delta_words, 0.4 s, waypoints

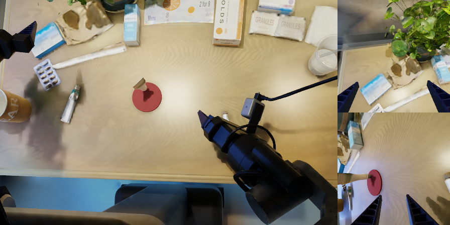R -7 759 94, -46 63 63, 67 71 -22, 37. L -432 582 288, 11 59 80, 99 1 -14, 103. Camera 846, -13 98 13, 99 13 0

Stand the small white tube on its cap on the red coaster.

R right 45 up 4 near 8 tipnear 15 cw 17 tipleft 10 open 1
